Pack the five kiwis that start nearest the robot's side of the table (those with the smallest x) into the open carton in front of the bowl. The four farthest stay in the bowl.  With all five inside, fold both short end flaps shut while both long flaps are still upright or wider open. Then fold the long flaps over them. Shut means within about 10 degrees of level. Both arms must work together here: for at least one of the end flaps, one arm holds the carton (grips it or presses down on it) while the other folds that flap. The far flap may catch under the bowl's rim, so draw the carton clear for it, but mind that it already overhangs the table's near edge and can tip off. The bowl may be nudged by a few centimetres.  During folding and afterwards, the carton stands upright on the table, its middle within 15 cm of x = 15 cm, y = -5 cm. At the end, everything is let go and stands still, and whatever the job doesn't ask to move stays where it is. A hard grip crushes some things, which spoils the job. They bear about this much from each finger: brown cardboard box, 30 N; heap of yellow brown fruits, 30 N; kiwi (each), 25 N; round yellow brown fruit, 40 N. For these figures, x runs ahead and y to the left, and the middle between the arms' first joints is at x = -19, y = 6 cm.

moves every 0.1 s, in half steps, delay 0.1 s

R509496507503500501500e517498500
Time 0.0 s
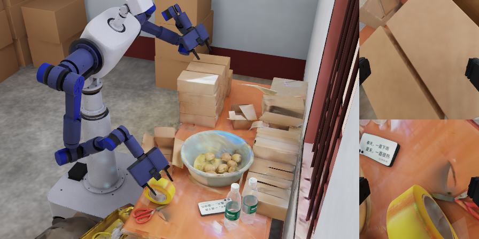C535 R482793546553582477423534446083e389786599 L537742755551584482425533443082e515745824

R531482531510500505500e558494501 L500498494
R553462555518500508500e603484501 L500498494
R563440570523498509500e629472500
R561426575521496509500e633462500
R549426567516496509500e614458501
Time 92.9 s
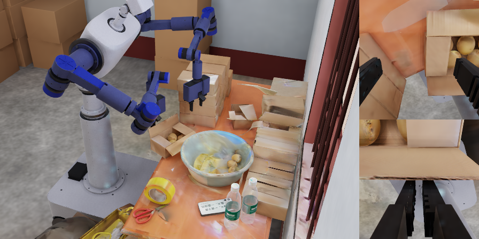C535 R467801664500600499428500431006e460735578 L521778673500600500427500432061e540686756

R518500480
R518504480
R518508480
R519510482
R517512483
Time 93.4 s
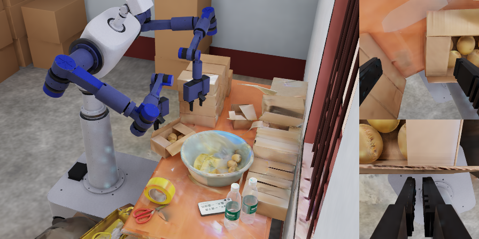C535 R472802659500600500428500431006e460734573 L521778673500600500427500432061e540686756

R513516484
R514520486
R513522489
R509522490
R504514494
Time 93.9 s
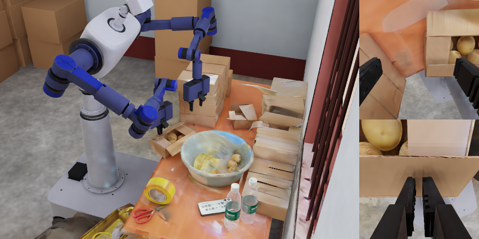C535 R475806656500600500428500431006e458734571 L521778673500600500427500432061e540686756

R503514497
R503518497
R501516497
R502496499
R500478500
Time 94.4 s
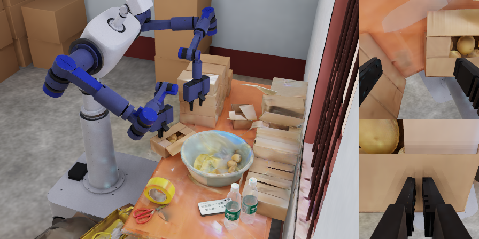C535 R476810655500600500428500431006e458735570 L521778673500600500427500432061e540686756

R499474498
R500472500
R500472500
R502472499
R502484499
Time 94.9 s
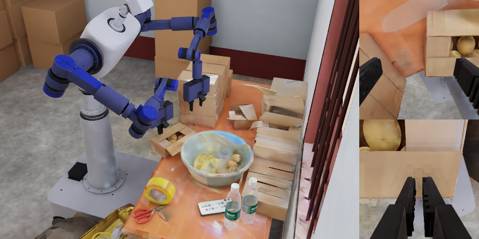C535 R476802655500600500428500431006e459733569 L521778673500600500427500432061e540686756

hold
hold
hold
R504502494501502497500e496502491
R513512473508506493500e482506458
R526520449514510486500e461508416
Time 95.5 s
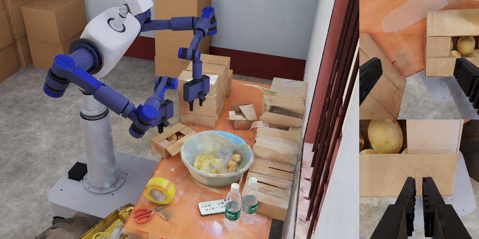C535 R477802652503600502427504432006e456732563 L521778673500600500427500432061e540686756

R532520426517514478500e441506390
R528512412522516474500e421502372
R521502409522516472500e406494371
R513492411520514473500e402488383
R504484421517510476500e405482402
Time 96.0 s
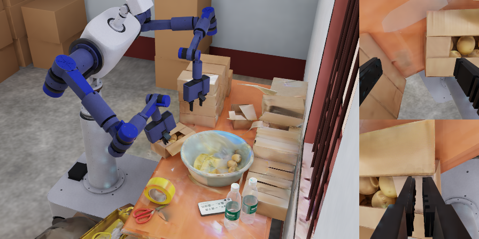C535 R484804631527594520423534445006e439732537 L521778673500600500427500432061e540686756

R497482437512506480500e421480428
R498486462506504489500e452486458
R499496485e484496487
hold
hold
